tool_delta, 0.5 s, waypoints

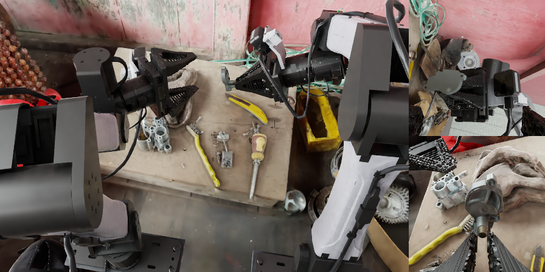R 74 571 452, -89 45 9, 22 24 95, 12. L -29 527 441, 85 11 51, 0 -98 22, 75. Camera 701, 0 87 50, 100 0 0

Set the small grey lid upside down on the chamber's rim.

R524490490509520491496 L484498515494485494501
